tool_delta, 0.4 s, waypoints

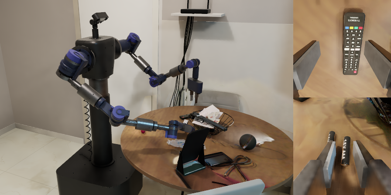R 287 864 1706, 41 52 75, 86 6 -51, 21. L 376 760 2013, 0 100 0, 44 0 -90, 52. Camera 887, 0 34 94, 100 0 0

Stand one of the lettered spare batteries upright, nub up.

R499501502500500499498 L500500500500500500499
